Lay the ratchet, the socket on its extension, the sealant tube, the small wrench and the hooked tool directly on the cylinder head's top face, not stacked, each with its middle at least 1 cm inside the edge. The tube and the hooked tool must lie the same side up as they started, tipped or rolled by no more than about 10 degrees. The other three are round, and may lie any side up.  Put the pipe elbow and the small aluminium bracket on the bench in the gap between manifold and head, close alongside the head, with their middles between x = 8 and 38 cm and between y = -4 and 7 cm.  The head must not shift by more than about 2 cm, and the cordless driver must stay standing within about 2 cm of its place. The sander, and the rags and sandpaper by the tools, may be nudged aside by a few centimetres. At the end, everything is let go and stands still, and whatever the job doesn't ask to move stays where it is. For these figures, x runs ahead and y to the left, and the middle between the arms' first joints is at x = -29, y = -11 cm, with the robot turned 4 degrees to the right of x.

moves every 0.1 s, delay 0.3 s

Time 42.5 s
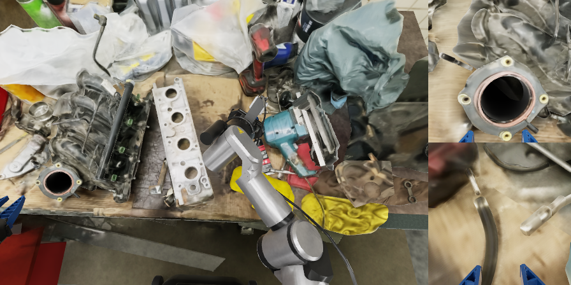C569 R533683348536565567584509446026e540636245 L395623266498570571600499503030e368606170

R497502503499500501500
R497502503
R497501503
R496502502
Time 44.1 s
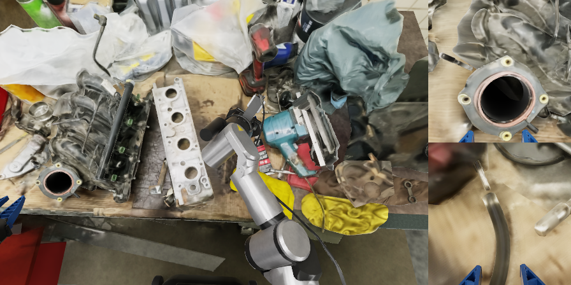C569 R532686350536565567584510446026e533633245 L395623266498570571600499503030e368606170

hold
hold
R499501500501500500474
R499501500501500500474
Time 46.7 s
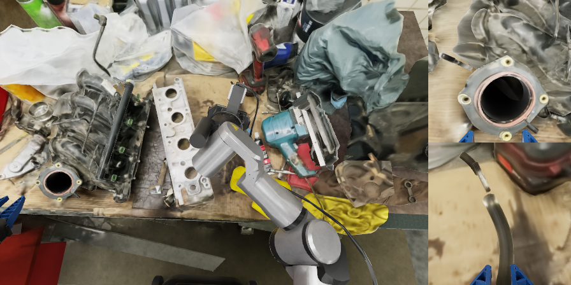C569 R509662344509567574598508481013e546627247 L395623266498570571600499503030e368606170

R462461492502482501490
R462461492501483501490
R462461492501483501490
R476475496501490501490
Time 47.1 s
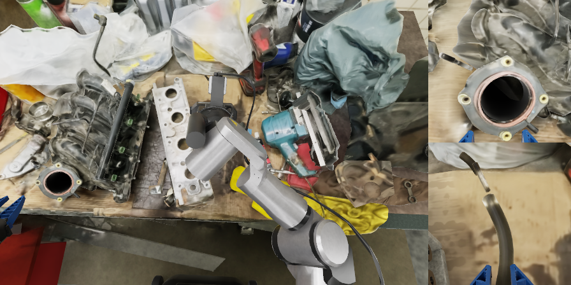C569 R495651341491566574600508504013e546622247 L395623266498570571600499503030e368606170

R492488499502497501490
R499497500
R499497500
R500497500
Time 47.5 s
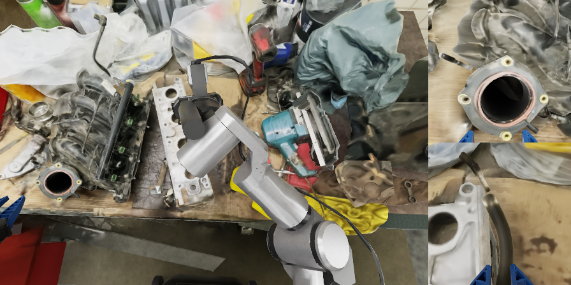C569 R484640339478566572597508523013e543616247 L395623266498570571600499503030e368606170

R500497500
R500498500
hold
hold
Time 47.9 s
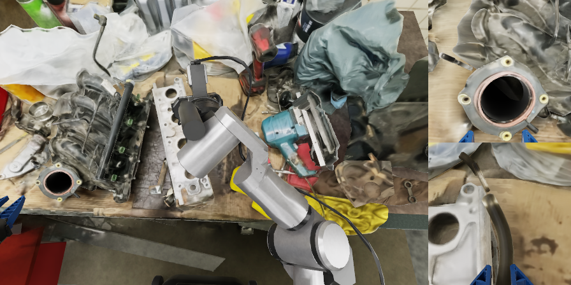C569 R484639339477565572597508523013e542616247 L395623266498570571600499503030e368606170

hold
R481508496499500500490e486499499
R447524488e463499496
R436529483e456499494
R464516489500498497490e474499496
R494503499
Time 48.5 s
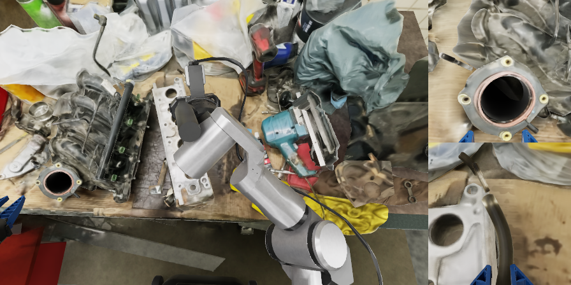C569 R475643338477566572597510521013e539616247 L395623266498570571600499503030e368606170

hold
hold
hold
hold
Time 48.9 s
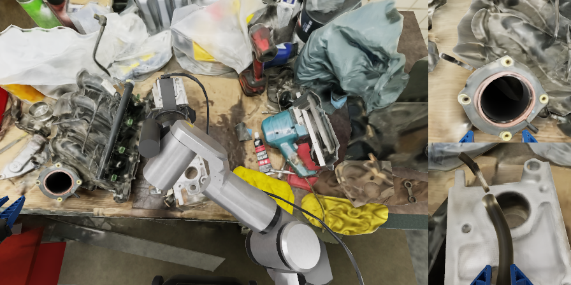C569 R467647335478566572597508523013e531616246 L395623266498570571600499503030e368606170

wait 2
R499502499
R499503499
R498504499
R498505499
R498505499
R498505499
R498505499
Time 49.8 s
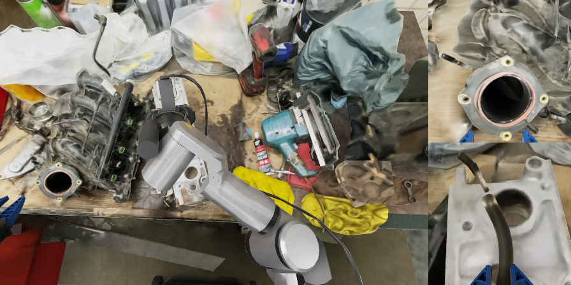C569 R466648335478566572597507523013e530616246 L395623266498570571600499503030e368606170

R497505499
R500500500
R500500500
hold
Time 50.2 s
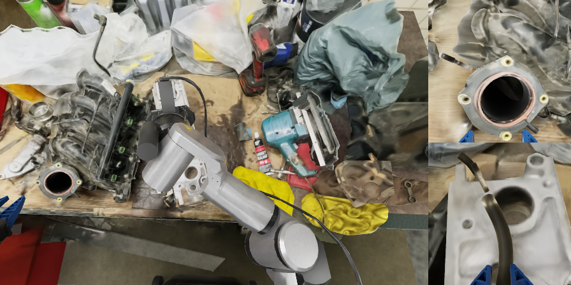C569 R466649335478566572597507523013e530617246 L395623266498570571600499503030e368606170

hold
hold
R500501500500500500514
R500500500501500500509
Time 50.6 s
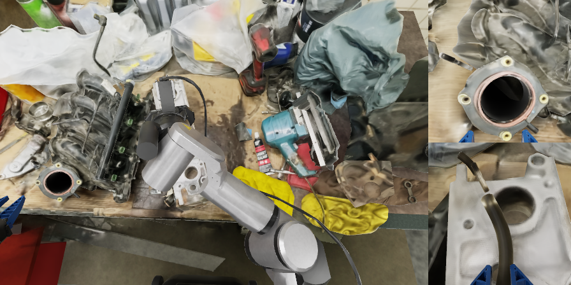C569 R466649335478566572597507523012e530617246 L395623266498570571600499503030e368606170

R500500500500500500507
hold
hold
hold
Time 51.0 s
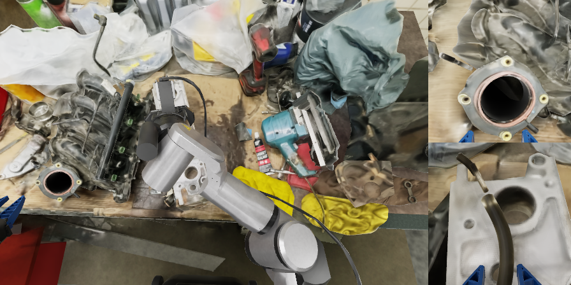C569 R466649335478566572597507523022e530617246 L395623266498570571600499503030e368606170

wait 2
R501487498
R502475496
R518464502500496493500
R534462507499493486500
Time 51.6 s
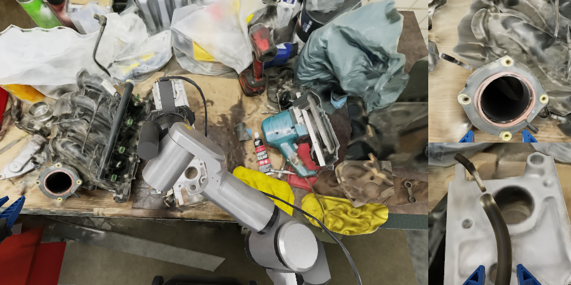C569 R466648335478566572597507523022e530615246 L395623266498570571600499503030e368606170

R544459512499494485500
R543459511499493485500
R526475507499496492500
R509490503
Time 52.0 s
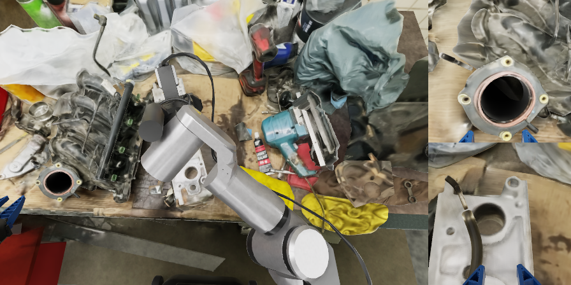C569 R477634336483571569594491532022e530607245 L395623266498570571600499503030e368606170

hold
hold
hold
hold
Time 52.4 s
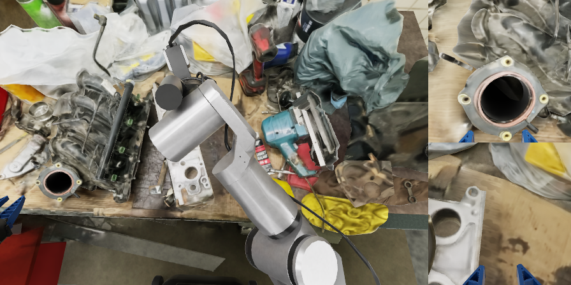C569 R483628338486572568592485535022e529600243 L395623266498570571600499503030e368606170

R503504502501499498500e502502501
R513515508501497493500e505506503
R529530516501495485500e509511505
R545544521501493479500e513516506
R556555523500491475500e519521508
R564564521498489472500e520524507
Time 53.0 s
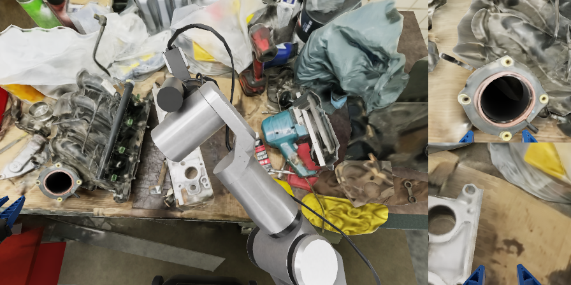C569 R487633341490572568588475540022e531603244 L395623266498570571600499503030e368606170

R568568516496488471500e521525506
R570567511494487471500e522524504
R566563505493488473500e519522503
R559554501493490477500e518520501
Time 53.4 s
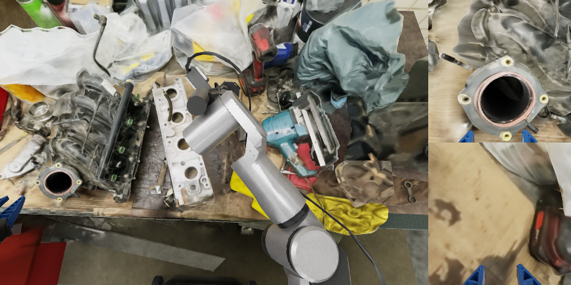C569 R511656349506574567563445555022e537611246 L395623266498570571600499503030e368606170

R548543498494492482500e515516501
R530527498496495489500e510509500
R514512499498498495500e505504500
R505503500
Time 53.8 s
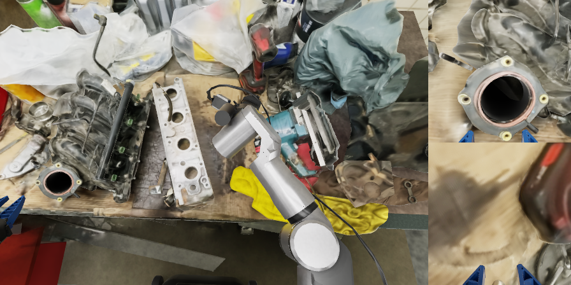C569 R533677350520576562533435569022e544618247 L395623266498570571600499503030e368606170

R502501499
hold
hold
R503501500
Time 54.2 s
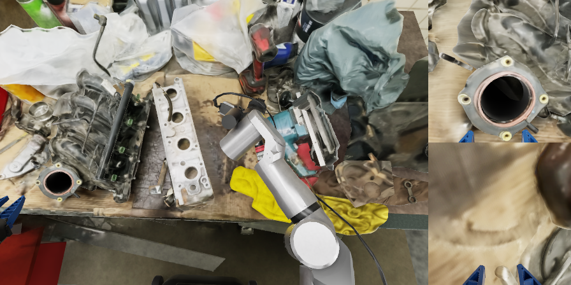C569 R536680350522576561529435570022e545620247 L395623266498570571600499503030e368606170

hold
hold
hold
hold
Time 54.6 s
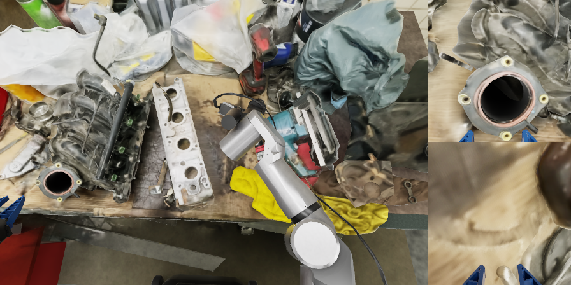C569 R536680350523576561529435570022e545620247 L395623266498570571600499503030e368606170

R502503501
R504506502
R503506501
R502505501
R502505502
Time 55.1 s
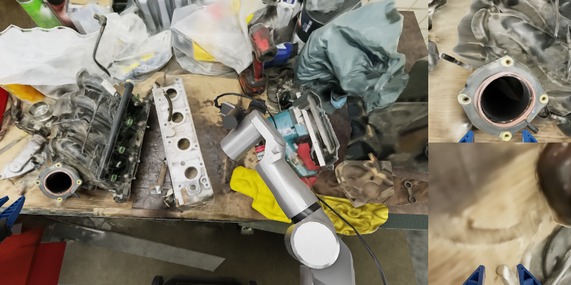C569 R538681350523576561529435570022e545620247 L395623266498570571600499503030e368606170

R503505501
R501504500
R501502501
R502501501
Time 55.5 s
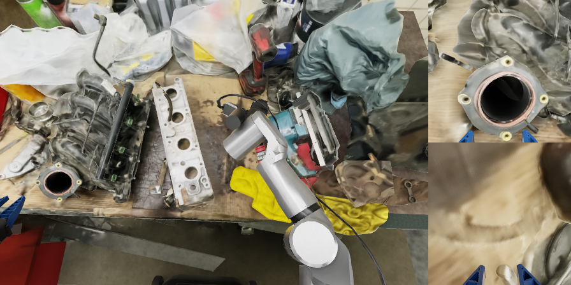C569 R539683350523576561529435570022e545621247 L395623266498570571600499503030e368606170

R503501501
R503501500
R503500500
R502500500
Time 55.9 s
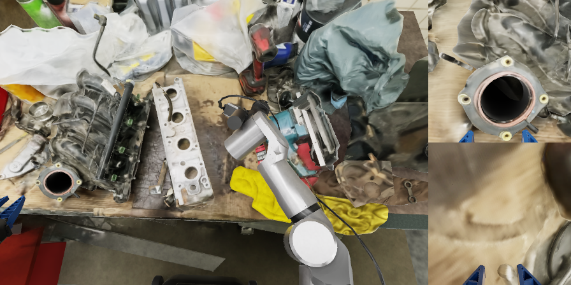C569 R540684351523576561529435570022e546622247 L395623266498570571600499503030e368606170

R503501500
R503501501
R504501500
R506500500
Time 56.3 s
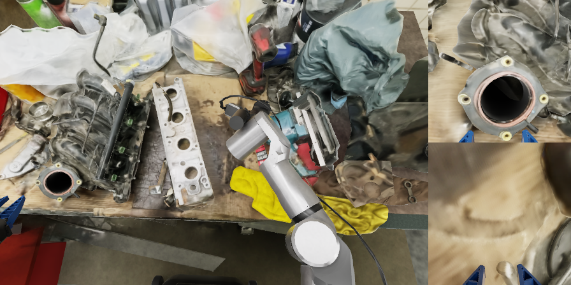C569 R541684351522576561529435570022e546622247 L395623266498570571600499503030e368606170

R506500500
R508501500
R509501500
R509501500
